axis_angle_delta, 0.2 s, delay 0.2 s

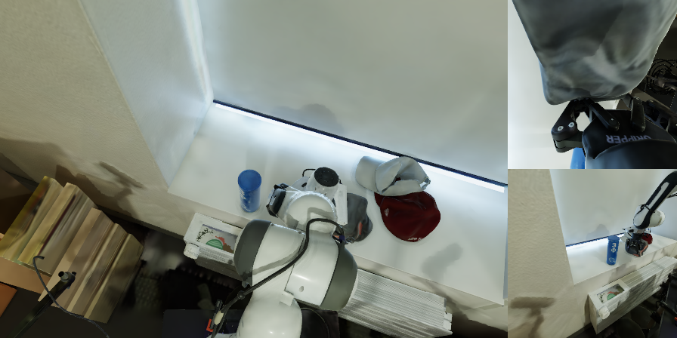R 468 -189 40, -4 2 -100, -99 11 4, 71. Camera 35 1 1278, 46 0 -89, 2 -100 1

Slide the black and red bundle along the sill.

position: 0.6 -0.5 0.2; rotation: -0.44 -0.85 -0.28 1.8; gripper: 7.0
